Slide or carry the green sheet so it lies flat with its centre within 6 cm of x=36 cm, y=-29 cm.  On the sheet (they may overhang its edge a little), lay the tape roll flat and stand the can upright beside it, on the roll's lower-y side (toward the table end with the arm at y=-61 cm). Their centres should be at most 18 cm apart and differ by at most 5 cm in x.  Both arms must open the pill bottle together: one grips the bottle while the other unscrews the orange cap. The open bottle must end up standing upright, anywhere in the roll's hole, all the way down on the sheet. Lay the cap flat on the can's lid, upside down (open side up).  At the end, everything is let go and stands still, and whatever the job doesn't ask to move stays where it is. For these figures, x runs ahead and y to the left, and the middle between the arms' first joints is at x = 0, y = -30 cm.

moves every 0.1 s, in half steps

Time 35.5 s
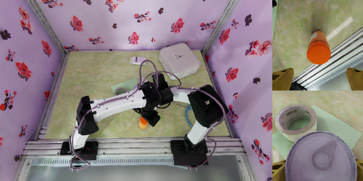C559 R508695365428562532541500591073 L517673312498600499575501434079

R503516485493498500490
R503512485494498501490
R501508488
R500502493
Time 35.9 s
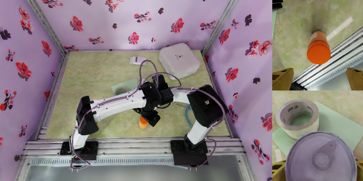C559 R509697363429563530540502592073 L517673312498600499575501434079

hold
hold
hold
hold
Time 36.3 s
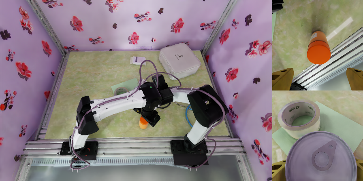C559 R509697362428563529540503592073 L517673312498600499575501434079

hold
R500504503 L500508500
R500508503 L499516502
R499514502 L499534502
R500518500 L499554502
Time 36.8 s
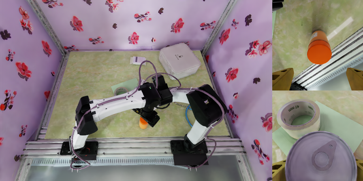C559 R509698362428563529540502592073 L516675312497600499575501434079

R500514500498500499521 L502566504
R500508503500500500521 L508568506
R500502503501500498518 L513554506502500494500
R502508501 L514540508503500492500
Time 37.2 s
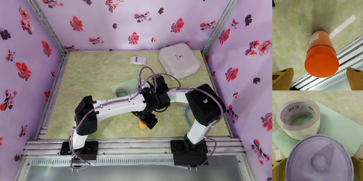C559 R508698363427561530539502592092 L515684311496600498575502434079

R513502495 L511526508503500492500
R524492490 L510516507502500494500
R544474482498502496500 L507510505
R565454475498504499500 L504510505
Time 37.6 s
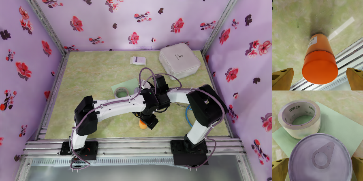C559 R510696362427561530540502592092 L516685312498600499575501434079

R563454476 L502510504
R564460482500510500500 L502510504
R568474484498514503500 L500510503
R577484488500524507500 L500506500
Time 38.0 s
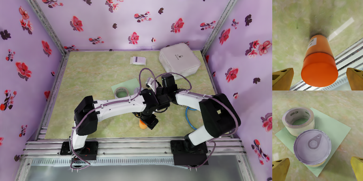C559 R520689361427557537545501589092 L516686312498600499575501434079

R574482499502528511500 L500504500
R554480504505524511500
R540472513506522512500
R533470516509520511500
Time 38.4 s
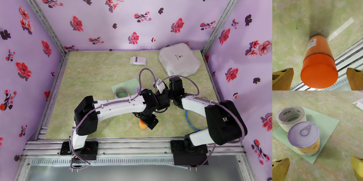C559 R528688361429553545555503583092 L517686312499600499575500434079

R533472516510518510500
R531476512509516509500
R528476512507516507500
R522478511507512505500
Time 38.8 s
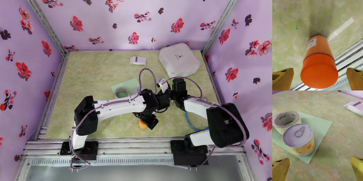C559 R531686362430549551561504579092 L517686312499600499575501433079

R522478511507512505500
R525480510507512505500
R527484507507514505500
R521484505505512503500
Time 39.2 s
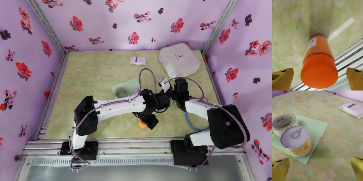C559 R534685363431547555564504577092 L517686312499600499575501433079

R514484505506508502500
R513484506504506501500
R513488506506506499500
R514490505504506498500
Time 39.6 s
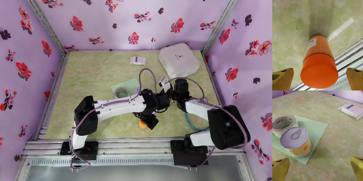C559 R534684363431546556564504577092 L517686312499600499575501433079

R512490504503506500500
R510492503503506500500
R508498503
R506504502
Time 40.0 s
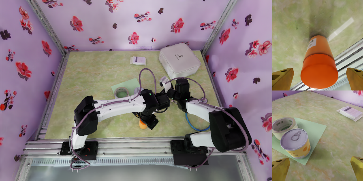C559 R535683364431544557565503576092 L517686312499600499575501433079

R505504503
R505504503
R503502502
hold
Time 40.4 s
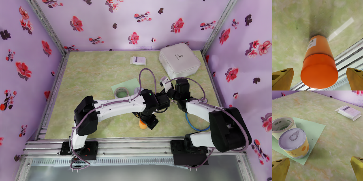C559 R535683364432545558566503575092 L517686312499600499575501433079

hold
hold
hold
L498500499500500500460
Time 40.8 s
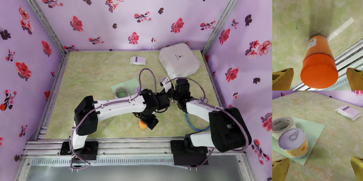C559 R535683364432545558566502575092 L517686312499600499575501433070

L498502499500500500460
L500502500500500500460
L502502501500500500460
L502502501500500500460
